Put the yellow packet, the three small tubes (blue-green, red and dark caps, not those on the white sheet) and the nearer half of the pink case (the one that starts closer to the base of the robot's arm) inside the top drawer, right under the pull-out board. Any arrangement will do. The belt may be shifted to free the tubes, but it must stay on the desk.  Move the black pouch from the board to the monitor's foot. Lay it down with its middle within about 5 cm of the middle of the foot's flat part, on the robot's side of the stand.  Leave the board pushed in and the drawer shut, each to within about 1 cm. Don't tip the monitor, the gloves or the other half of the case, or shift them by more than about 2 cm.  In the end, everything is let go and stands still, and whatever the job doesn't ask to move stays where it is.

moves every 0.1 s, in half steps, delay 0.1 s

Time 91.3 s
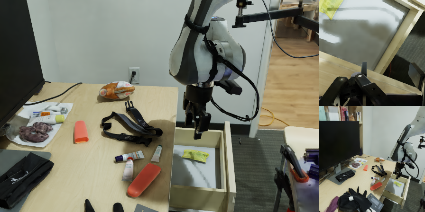C531 R523648457492600502531504405066e562489407

R460486428498458495500
R453490425498456495500
R451492424498456495500
R452492427498458495500
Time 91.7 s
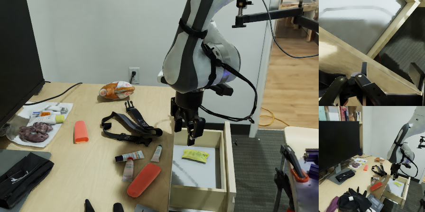C531 R515647447494600501548504412066e560488401

R450492428498456495500
R445490428499456493500
R445490432498458495500
R443492433498458495500e488498471
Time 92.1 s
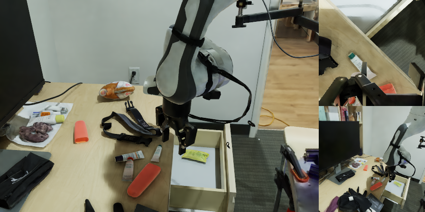C531 R507647436496600500564503423066e557488396

R446492437498462495500
R451494445498466495500
R459496453498472495500
R465498460498476495500
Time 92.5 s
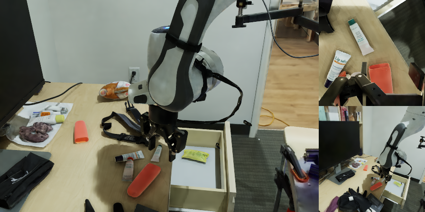C531 R498646426498600500578502437066e554488391

R471500466498478495500
R475502472498482495500
R479504476498484495500
R482506480500486496500
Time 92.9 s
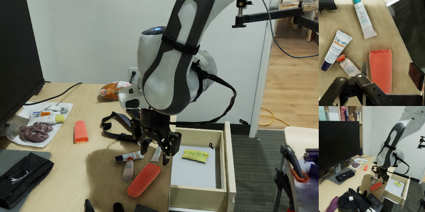C531 R495645422498600500582502442066e554488389

R483506482500486496500
R483508482500486496500
R483508482498488495500
R486508486498490495500
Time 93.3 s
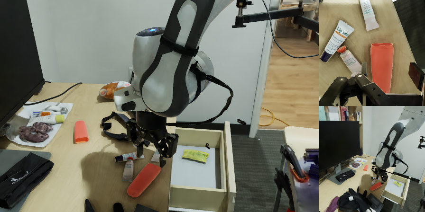C531 R493645420498600501584502446066e553488388

R490508492498492495500
R493508495500492496500
R495508496500494496500
R497508497500494496500
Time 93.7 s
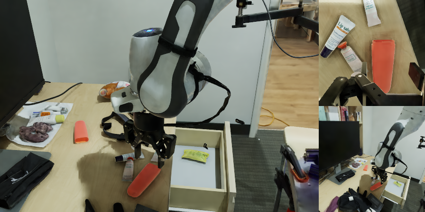C531 R492645419499600500585501448066e552488388

R497508497499496497500
R497508497
R496506498
R499504497
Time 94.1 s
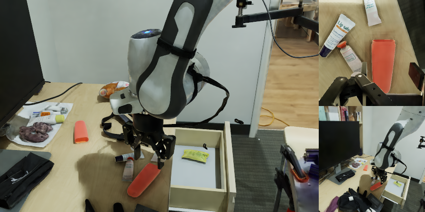C531 R491646419500600500586500449066e552489388

hold
hold
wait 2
R502512505498498499491
R503526510498496499491
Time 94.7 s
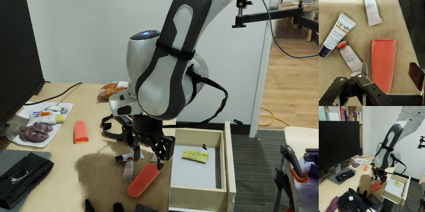C531 R491647419500600500586500449066e551490388

R503538510498496499493
R502544512
R498540510
R494534509
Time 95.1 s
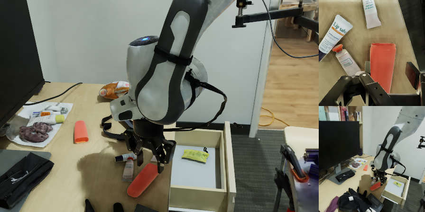C531 R493651419503600500587498451057e549492389

R491528505
R491524505501502507500
R491522505501502507500
R491524505500502506500
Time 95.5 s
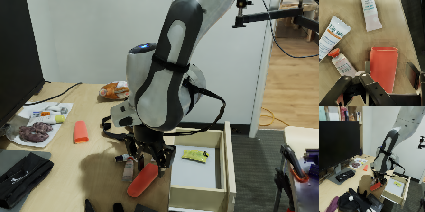C531 R493655420503600500587497451057e547495390

R491522505500502506500
R490518504500502506500
R491512505500502506500
R491508505500502506500
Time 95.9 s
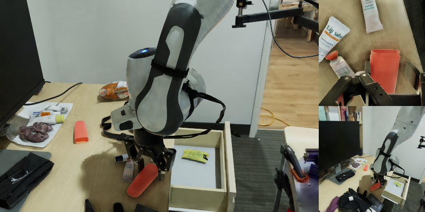C531 R493657420504600500587497451057e545496391

R491504505500502506500
R492502503500502506500
R492502503500502506500
R495502502500502506500
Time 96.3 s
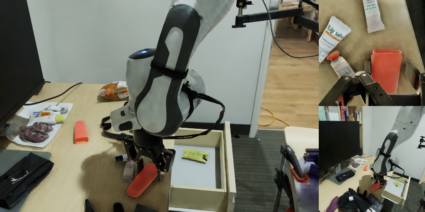C531 R492657420503600500587497451057e545497391

hold
hold
hold
R503500497
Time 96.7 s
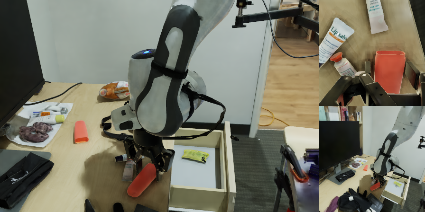C531 R491658421500600500587499450057e545497392

R503498497
R503498497
R503498499
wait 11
R500498500500500500460
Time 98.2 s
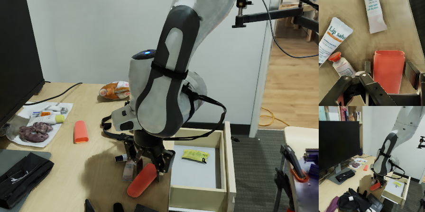C531 R492658420500600499587499450057e545497392

R500498500500500500460
R503498499500500500460
R503500497501500498460
R505502498501500498460
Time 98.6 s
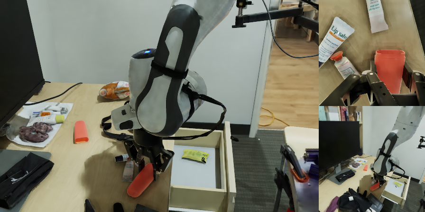C531 R491658420500600500587500450041e545497392

R503500499501500498460
R502500501501500498460
hold
hold
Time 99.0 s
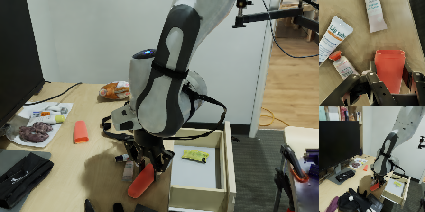C531 R492658420500600500587500451041e545497392

hold
hold
R502474501
R502446501
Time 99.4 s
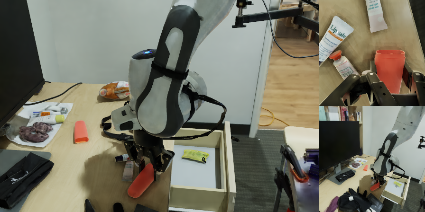C531 R492657420500600500587500451041e546497391

R511424511498506499490
R520410521497510501490
R539428542497520501490
R554450559497530503490
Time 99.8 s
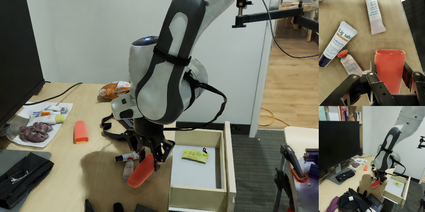C531 R492649423500600500586500449041e550492390

R559474563497534503490
R560490570497536503490
R557496573497536503490
R553498576498536506490
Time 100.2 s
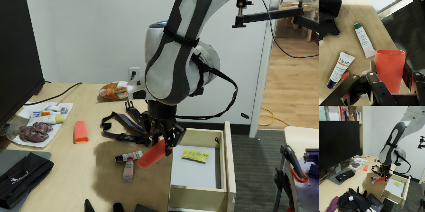C531 R501645432499600499577500436041e555488393

R553498578500536506490
R552498579500536506490
R551498581500536506490
R550498583501536507490
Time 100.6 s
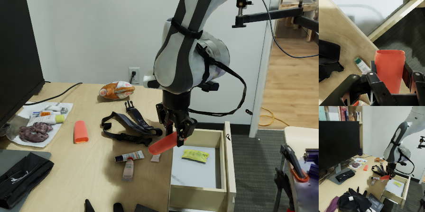C531 R510645443498600498563500423041e558487398

R550498583501536507490
R550500585501536507490
R550502585501536507490
R548502589501536507490
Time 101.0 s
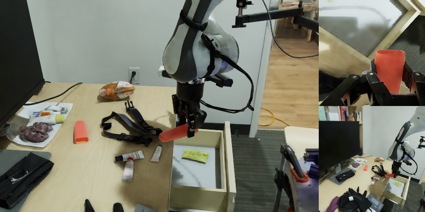C531 R520645454496600498548500412041e562487403

R545504592501534507490
R544506594501534507490
R543508595501536507490
R545512596500536506490
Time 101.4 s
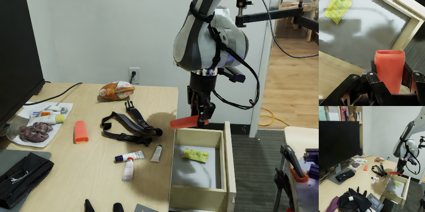C531 R528644466494600500531502405041e566487408

R546522594500538506490
R546530594498540506490
R536534582498536506490
R530556570496538505490
